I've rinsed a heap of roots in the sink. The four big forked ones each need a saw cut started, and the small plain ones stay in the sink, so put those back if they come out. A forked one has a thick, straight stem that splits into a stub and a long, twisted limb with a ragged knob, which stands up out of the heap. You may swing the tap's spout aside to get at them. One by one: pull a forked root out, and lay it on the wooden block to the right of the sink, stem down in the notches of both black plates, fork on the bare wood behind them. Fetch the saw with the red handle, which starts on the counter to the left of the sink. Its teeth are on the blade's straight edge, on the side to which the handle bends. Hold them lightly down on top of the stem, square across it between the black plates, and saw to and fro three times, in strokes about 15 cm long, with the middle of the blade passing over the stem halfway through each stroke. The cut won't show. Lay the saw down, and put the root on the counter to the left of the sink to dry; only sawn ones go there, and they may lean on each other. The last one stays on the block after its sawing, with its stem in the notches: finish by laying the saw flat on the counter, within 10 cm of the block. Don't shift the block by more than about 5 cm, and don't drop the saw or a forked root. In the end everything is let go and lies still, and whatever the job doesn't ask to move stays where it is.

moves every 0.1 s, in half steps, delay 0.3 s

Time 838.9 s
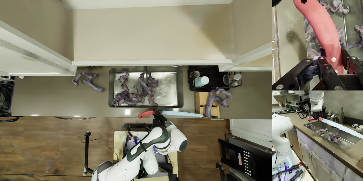C583 R519746230461582543509457590031e449691130

R496566501467494504490
R503570503468494503490
R505578506468494503490
R506580508467494504490
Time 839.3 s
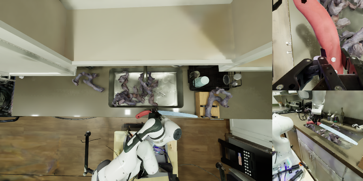C583 R514758228461588527510475596031e449690134

R505578509470494504490
R503578510475492505490
R503578513483492504490
R500552513489492506490
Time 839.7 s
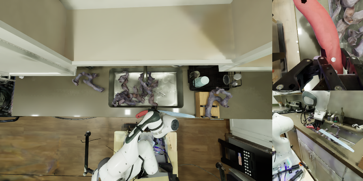C583 R514772227461591513511490599031e453686140

R499538514495492507490
R499528514499494506490
R499520514501492504490
R496516514501492504490
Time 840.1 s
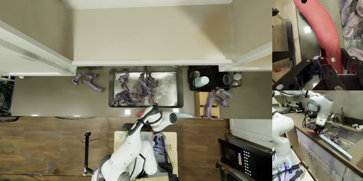C583 R514785227461592504511500599030e458681147

R495508512503492503524
R495502512504492505524
R497498513504494505524
R496498511503492503517
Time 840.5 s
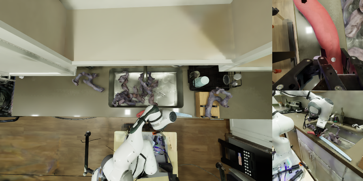C583 R515789227461592503511502599030e461679149

R498498510503492503508
R498498510503492503500
R498498510503492503500
R498498510503494503500
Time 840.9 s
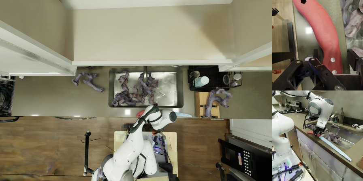C583 R514789228460592503511501599055e462678149

R499498506
hold
hold
R503500497
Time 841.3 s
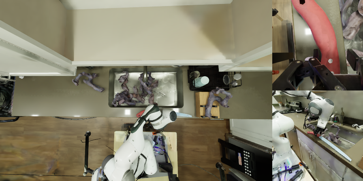C583 R514789229459591503509500600055e464677150

R506456495
R508412494
R525376490499500498516
R538358487499502498516
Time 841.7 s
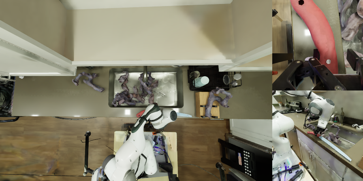C583 R514788229458591504508500600055e464677150

R550358482497504497514
R557362482496504498505
R562364481496504501500
R562366481494504502500
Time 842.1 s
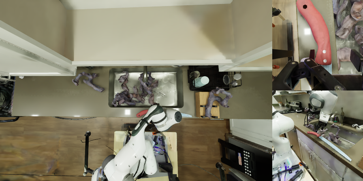C583 R519773229459591504506498600068e463677148

R563366482495504504500
R561366483495504504500
R540402488495502507500
R515440493495502507500
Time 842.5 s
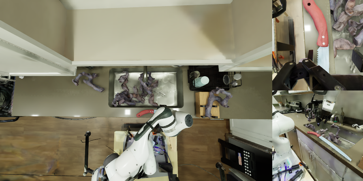C583 R530754227461592504506498600071e465676149

R496472495495502507500
R486488496494502505500
R484490493493502504500
R484490493494502502500
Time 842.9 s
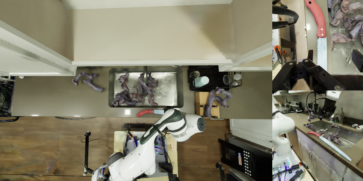C583 R538741226461592505507497600071e470674151

R486490496
R490494498
R493498498
R496500498
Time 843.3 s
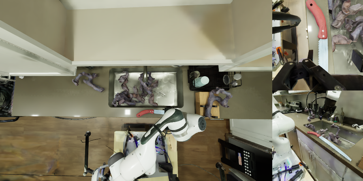C583 R538740226459591504507499600071e471673151

hold
hold
hold
hold
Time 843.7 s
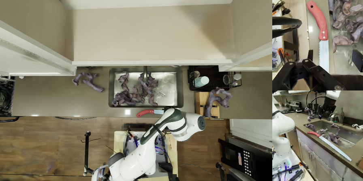C583 R537739226459591503508500600071e471673151

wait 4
R509494505504500499500e507496496
R540470527513502494500e533484486
R592434556525508487500e569468474
R656400590539516481500e618452468
R720376612548526479500e667444474
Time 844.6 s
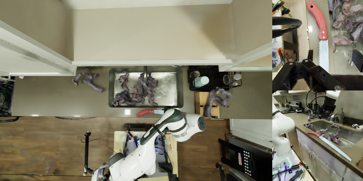C583 R537739226459591504508499600071e472673150

R678410592535520489500e648454488
R721422596532528489500e674460508
R770438602531538485500e692474529
R716454587523530487500e655484531
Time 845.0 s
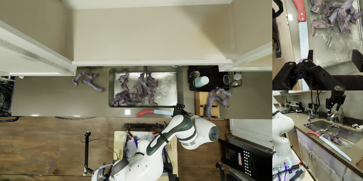C583 R557724234472593525515478596071e481669145

R749464583520536484500e664496552
R778478580517542476500e662510572
R717484566512534480500e626512562
R721494562508534478500e622524576
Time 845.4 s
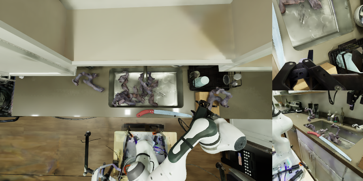C583 R591715244486589543529462588071e503665145

R714496560504534473500e611530582
R702492557503532469500e598534582
R656494548501524476500e575532570
R596494538500514484500e550524552
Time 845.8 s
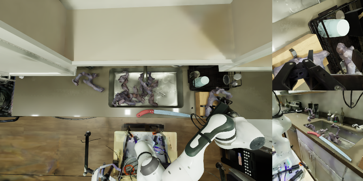C583 R624714251505587550540452579071e520666152

R552492529501508492500
R529488520501504494500
R521488514
R517492512
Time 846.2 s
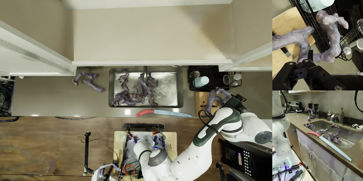C583 R644715255519585549543448574071e529669160

R516494510
R513498510
R512500508
R507502505
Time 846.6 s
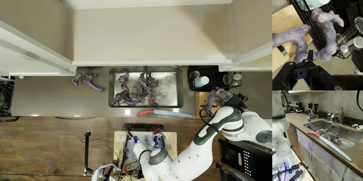C583 R646713256521585549543447573071e530669161

R504500502
hold
hold
hold
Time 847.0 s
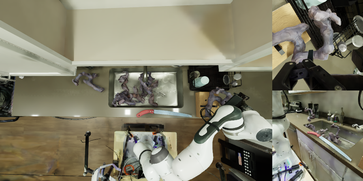C583 R647714258522585549543447573071e531670163

hold
R496500498
R496500498
R496500498
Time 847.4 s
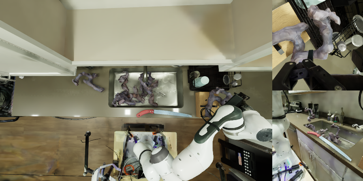C583 R648713258522584549543447573071e531670163

R496500498
R496500498
R496500498
R496500498
R496500498
R496500498
R496500498
R496500498
R496502498
R496502498
R497504500
R497504500
R504528515
R511552530
R518562537
R526572548
R530574553
R531564550
R527552545
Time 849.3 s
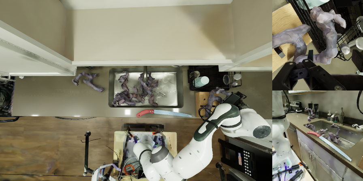C583 R647719260521585548543448574071e532671164

R522530534506498498500
R517512524507498499500
R515500519507498499460
R513496515506496498460
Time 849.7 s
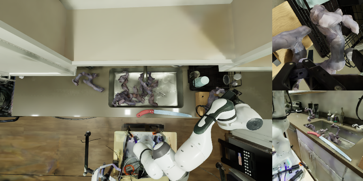C583 R650729265522586547544449574071e535673168

R514496514506496498460
R514496514506496498460
R513498513504496499460
R513500510502498499461
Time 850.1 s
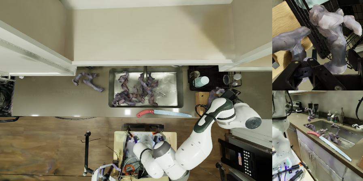C583 R650730266522586547544448573054e536674169

R510506502500498500471
R504506502500500503473
R500506503500502503473
R495508504500502503473
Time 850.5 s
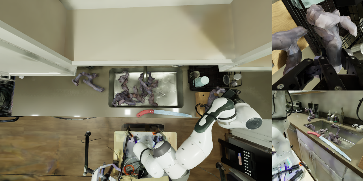C583 R651729267522584549542446573028e536674170

R494508502
R494508502
R494508502
R494508502
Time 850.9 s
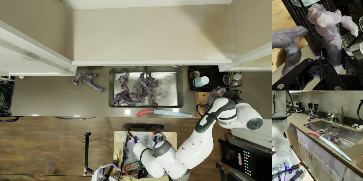C583 R652729267523584549542446573027e537674170

R494480502
R494454502
R494410502
R493364504
R473340504500500500490
R454332501500498497490
R433380490496494495490
R415426484493494495490
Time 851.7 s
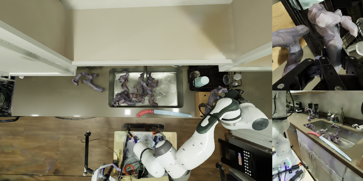C583 R651722268519585550542447574027e537675170

R403460479492492496490
R393480476492492496490
R388488470492490496490
R384488466493490495490
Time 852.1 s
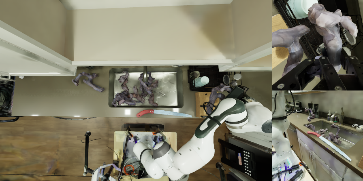C583 R643707270517585551539447575027e535673168

R384486463495492494490
R384486463496492493490
R387486463496492493490
R388488465498492494490
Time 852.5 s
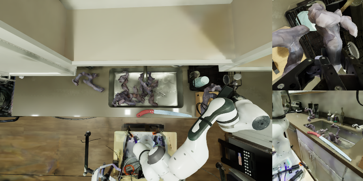C583 R629709271513587548534450580027e528669163

R391490465499492493490
R394490465498492491490
R394490465498492491490
R394490465498492491490
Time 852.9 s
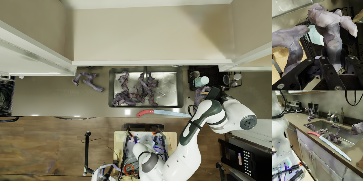C583 R613710270509588547528453583027e521666156

R395490467499492493490
R398490467501492492490
R398492467501492492490
R400492466500492490490
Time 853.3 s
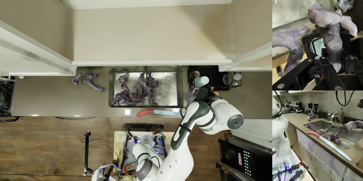C583 R597711269505589546523454586027e514665150

R400492466500490490490
R401492467501490492490
R404492468501492492490
R404494468501492492490
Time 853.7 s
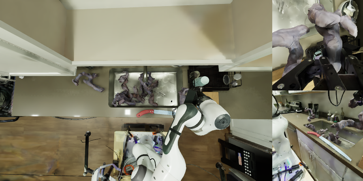C583 R582712268502589545517456588027e508664143

R404494468501492492490
R404494468501492492490
R404494468502492493490
R404494468502490493490
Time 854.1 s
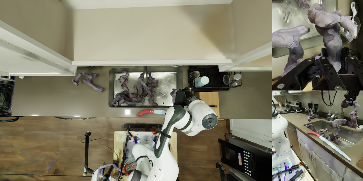C583 R567714267499590544510457590027e503665137

R404494468501490494490
R404494468502490496490
R404494468502490496490
R402494466502490496490
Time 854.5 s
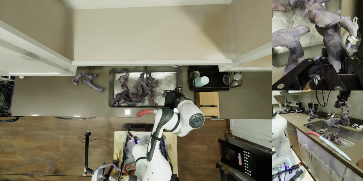C583 R552715266497591542504458591026e500666132

R401494467502490499490
R398492467502490499490
R401492467503490500490
R402494469504490499490
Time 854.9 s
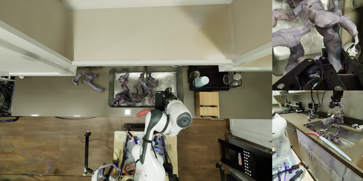C583 R538717265495591541497459591026e497667127

R404494468504490499490
R407494468504490499490
R407494468503490500490
R406494471503490500490
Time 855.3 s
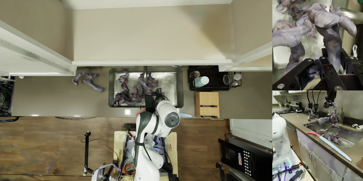C583 R522718264492591540490460591026e495668123

R406494471503492500490
R406494471504492499490
R409494471504490499490
R410494473504490499490
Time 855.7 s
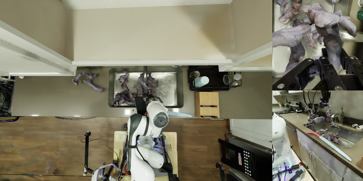C583 R507719263488592538484460590026e494669119

R413492473504490499490
R412492474504490499490
R413492476504492499490
R411492477506492501490
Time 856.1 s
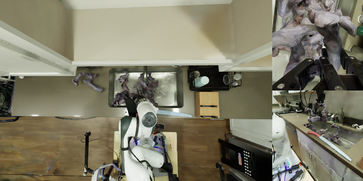C583 R492721261485592537478461589026e493670117

R413492478506492501490
R415490482508490501490
R415488484508490501490
R415488487508492501490
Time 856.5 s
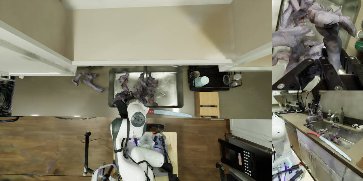C583 R476723259482592534472462588026e493670116

R414490490508492501490
R411490492507492502490
R410488494507490502490
R409486497507490502490
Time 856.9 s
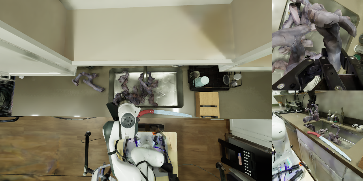C583 R462724256479592533466461586026e493671115

R408482498507490502490
R406482499508490504490
R405482500507490505490
R405482500507490505490
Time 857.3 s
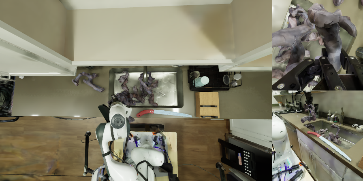C583 R448726254477592532460461583026e493670116

R405482500505490503490
R405480500505490503490
R403480502508490504490
R403480502508488504490
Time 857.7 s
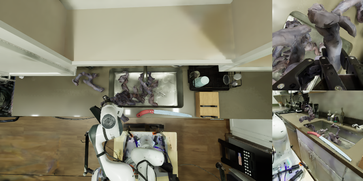C583 R433728252474591531455460580026e493669120

R410480501508490504490
R436480503507494502490
R447478507507496502490
R455478508508496501490
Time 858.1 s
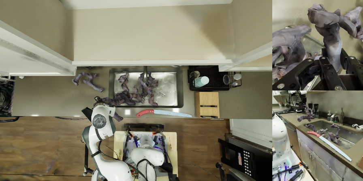C583 R418729251470591529450459576026e492668124

R459478510508496501490
R465478508509496498490
R471478508509498498490
R476478509509500498490
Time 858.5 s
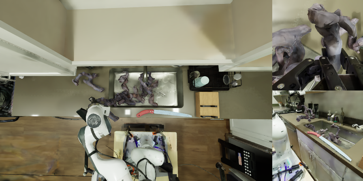C583 R409729250467590528448458574026e492667128

R480476511509500498490
R483478511509500498490
R485476510509500498490
R485478510509500498490
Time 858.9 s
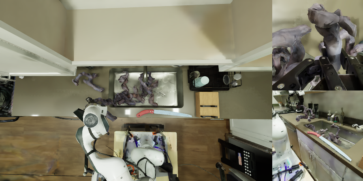C583 R404730249466590527446458573026e491667131

R490478510510502497490
R496476511510502497490
R502476512510504497490
R504476512510504497490
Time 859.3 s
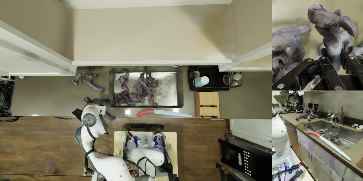C583 R401730249465590526445458572026e491667133

R504476512510504497490
R504476512510504497490
R504480507507502496490
R504486502
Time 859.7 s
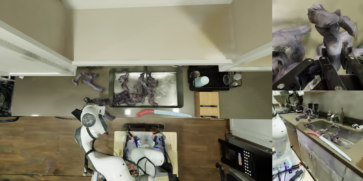C583 R400730249465590527445457572026e491667133

R503492497
R503496497
R505500496
R505500496
